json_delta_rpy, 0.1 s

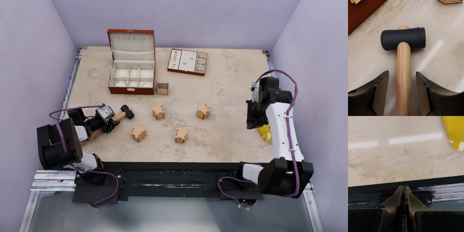R 198 -321 158, 24 -2 -97, -9 -100 -1, 2. L 274 274 30, 66 -66 -37, -74 -66 -14, 43. Camera -193 -7 960, 47 0 -88, 3 -100 2

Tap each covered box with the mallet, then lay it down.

{"right": {"grip": 0.02}, "left": {"position": {"x": -1.3, "y": -0.3, "z": 1.6}, "rotation": {"roll": -0.1, "pitch": 0.5, "yaw": 0.1}, "grip": 0.53}}
